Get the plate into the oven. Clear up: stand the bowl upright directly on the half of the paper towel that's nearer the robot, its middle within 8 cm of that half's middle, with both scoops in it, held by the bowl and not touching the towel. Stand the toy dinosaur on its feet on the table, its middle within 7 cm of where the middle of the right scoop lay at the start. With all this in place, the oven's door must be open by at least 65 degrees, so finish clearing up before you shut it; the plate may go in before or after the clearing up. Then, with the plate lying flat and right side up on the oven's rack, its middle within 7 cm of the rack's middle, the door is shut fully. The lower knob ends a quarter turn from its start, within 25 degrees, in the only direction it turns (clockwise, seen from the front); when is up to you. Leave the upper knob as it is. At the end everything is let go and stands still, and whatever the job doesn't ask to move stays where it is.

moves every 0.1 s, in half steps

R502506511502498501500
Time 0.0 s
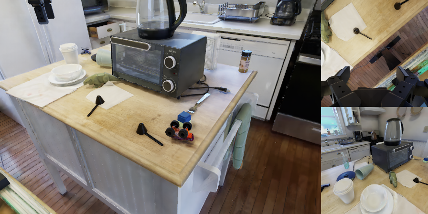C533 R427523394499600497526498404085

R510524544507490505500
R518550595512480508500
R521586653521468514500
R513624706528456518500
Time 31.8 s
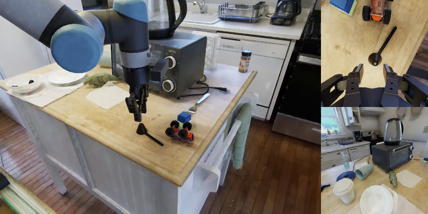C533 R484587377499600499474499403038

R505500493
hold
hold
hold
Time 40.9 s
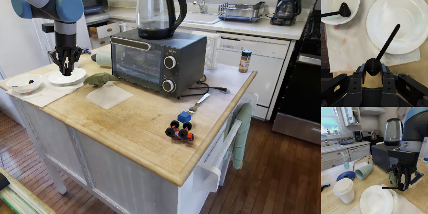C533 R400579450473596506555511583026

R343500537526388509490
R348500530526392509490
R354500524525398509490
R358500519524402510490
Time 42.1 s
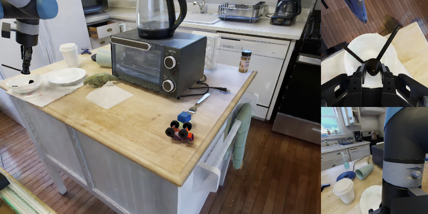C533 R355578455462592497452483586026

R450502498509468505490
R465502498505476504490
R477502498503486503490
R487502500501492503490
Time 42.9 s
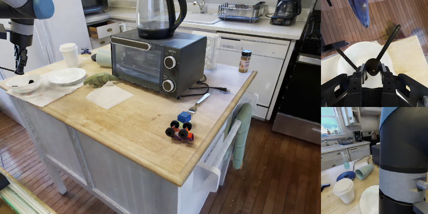C533 R350578454460592495443480579026

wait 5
R500512500
R500524500
R500536500
R499544497
R499548497
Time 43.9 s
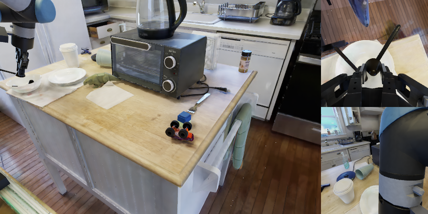C533 R350582455460591495443479579026

R498550495
R498552495
R498548495
R498536495
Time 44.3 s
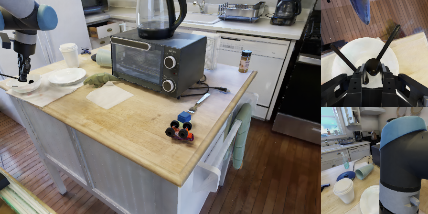C533 R350587455460592495443479579026

R498526495
R499516496500500500514
R499510497500500500512
R499506497500500500512
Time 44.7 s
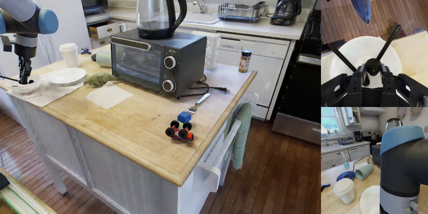C533 R350590454460592495443479579028

R499504497500500500512
R499502497500500500508
hold
hold
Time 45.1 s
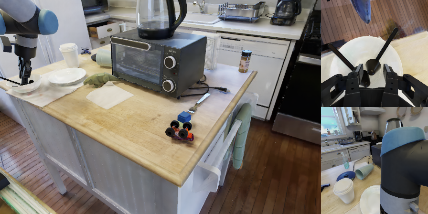C533 R350590454460592495443479579038

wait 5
R500486500
R500474500
R500462500
R501454503
R501450503
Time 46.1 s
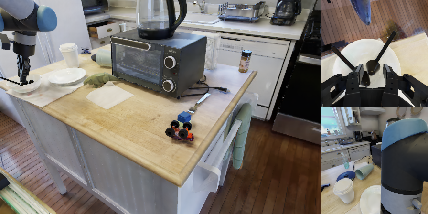C533 R349587454460591494443480579038

R501448503
R501446503
R501446503
R501454504
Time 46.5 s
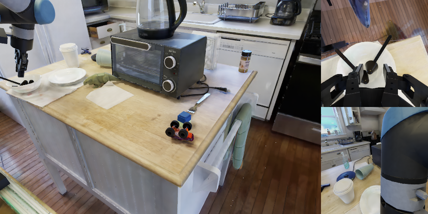C533 R349581454460591494443480579038

R501466504
R501476504
R501486504
R501490503
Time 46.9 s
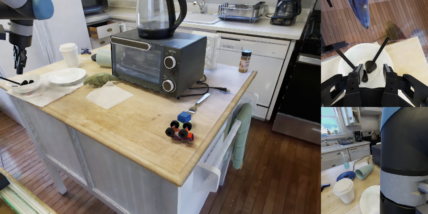C533 R349579454460591494443480579038

R501492503
R501494503
R501494503
R501496503
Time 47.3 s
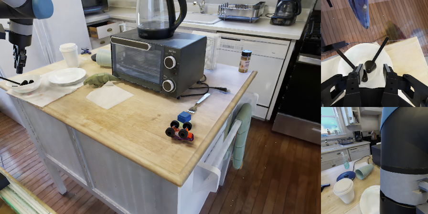C533 R349578454460591495443480579038

hold
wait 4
R545508516500506494500
R664522546502520475500
R823534570502542452500
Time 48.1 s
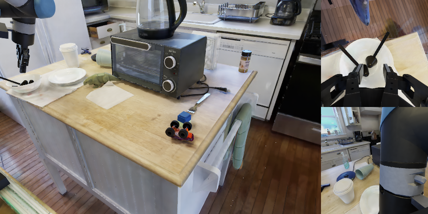C533 R352578455461592496443480580038

R800534562501538456500
R741526543500532464500
R813526524496540456500
R742520510497532467500
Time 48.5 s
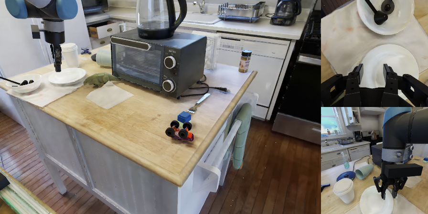C533 R391581463480598501455490589038

R818520492494542456500
R746516486495532466500
R732512477494532468500
R660510479495522477500
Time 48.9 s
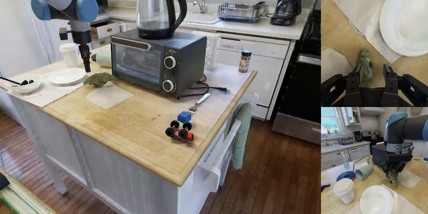C533 R423583462496600501467497594038

R603508485496514486500
R558506491498508493500
R529506495
R514506496
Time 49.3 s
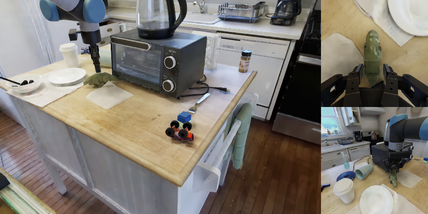C533 R432583461500600501471499596038

R507506498
R505506498
R503504499
hold
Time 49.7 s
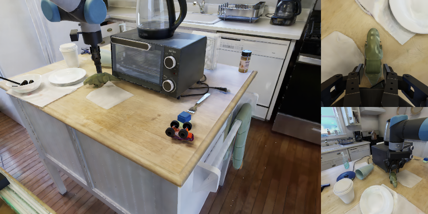C533 R433583460500600500471500596038

hold
hold
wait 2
R497500501500500500522
R497500501500500500522
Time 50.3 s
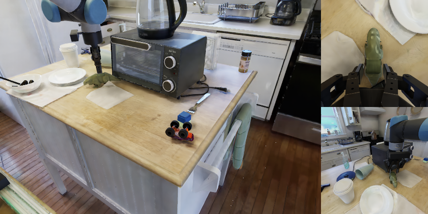C533 R433584460500600500471500596038

R497500501500500500522
R498500499500500500522
R498500499500500500510
hold
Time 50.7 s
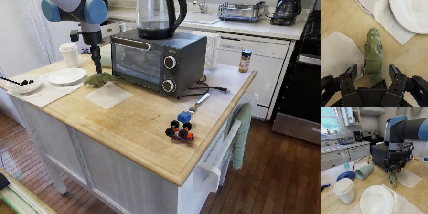C533 R433584460500600500471500596060

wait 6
R500510500
R500522500
R500534500
R498544499
R498548499
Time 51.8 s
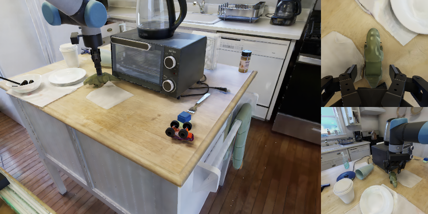C533 R433587460500600501471500596060

R498552499
R498552499
R498546499
R498534499
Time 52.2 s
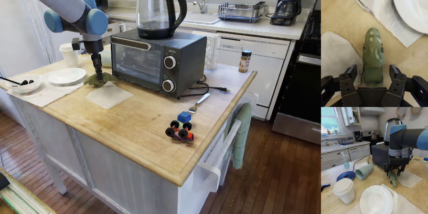C533 R432592460500600501471499596060

R498522499
R500514500
R500508500
R500506500
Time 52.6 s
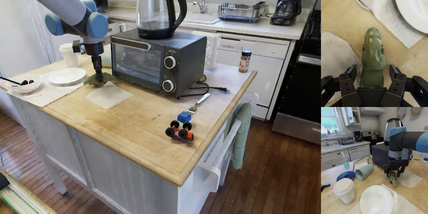C533 R432594460500600501471500596060

hold
R500502500500500500460
R500500500500500500460
R500498500500500500460
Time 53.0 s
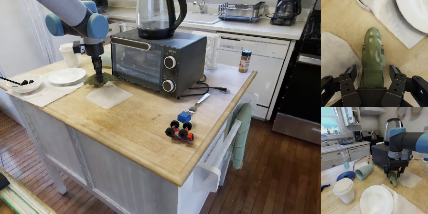C533 R432595460500600500471500596060

hold
R500498500500500500460
R501498498500500500462
R501498498500500500462
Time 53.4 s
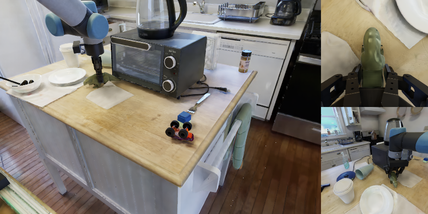C533 R432595460500600500471500596038

R501498498500500500462
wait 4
R496488494
R491480490
R486470487
R482466483
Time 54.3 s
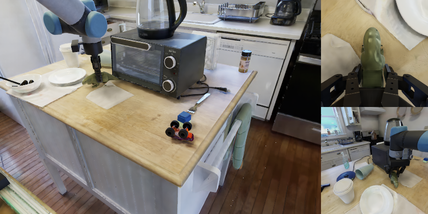C533 R431593459500600500471500596038

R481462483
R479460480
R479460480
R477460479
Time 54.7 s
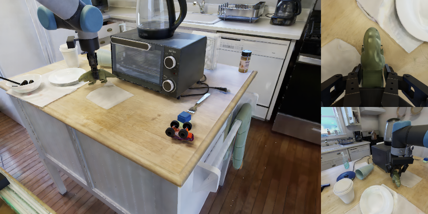C533 R429589457500600500471500596038

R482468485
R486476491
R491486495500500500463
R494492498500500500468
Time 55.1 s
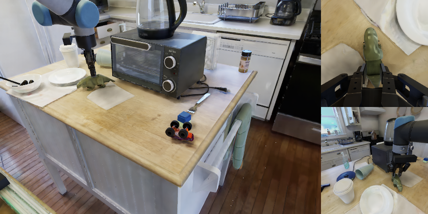C533 R428585455500600500471500596025

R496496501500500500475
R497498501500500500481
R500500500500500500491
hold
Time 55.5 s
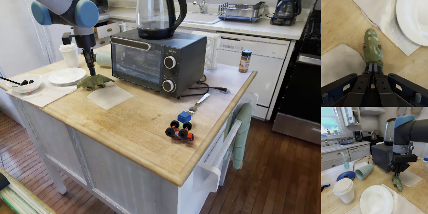C533 R427585454500600500471500596001

hold
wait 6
R500500500500500500540
R500500500500500500540
R500500500500500500540
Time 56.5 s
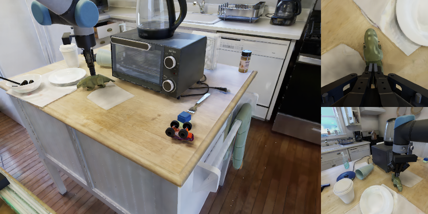C533 R427585455500600500471500596007

R500500500500500500540
R500500500500500500540
R500500500500500500532
R500500500500500500519
